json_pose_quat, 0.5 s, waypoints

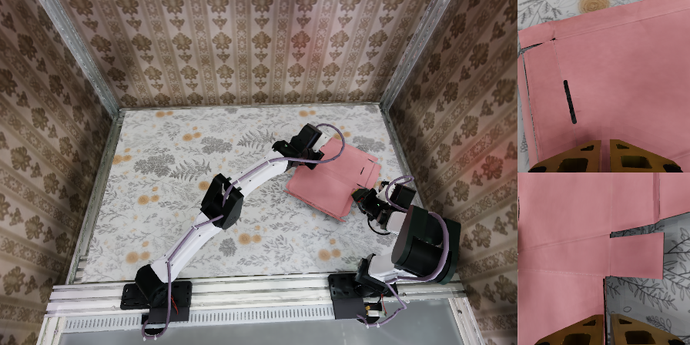R 292 -342 38, 74 32 -59, -37 -54 -76, 1. L 453 -220 65, 48 -54 -69, -76 -65 -1, 0. Camera -146 25 935, 52 -3 -86, -5 -100 1
{"right": {"position": [0.292, -0.342, 0.038], "rotation": [0.328, -0.820, 0.348, -0.314], "gripper": 0.001}, "left": {"position": [0.453, -0.220, 0.065], "rotation": [0.160, 0.835, -0.385, 0.359], "gripper": 0.000}}

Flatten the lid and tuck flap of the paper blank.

{"right": {"position": [0.292, -0.342, 0.037], "rotation": [0.333, -0.819, 0.345, -0.316], "gripper": 0.000}, "left": {"position": [0.453, -0.218, 0.031], "rotation": [0.161, 0.833, -0.383, 0.365]}}
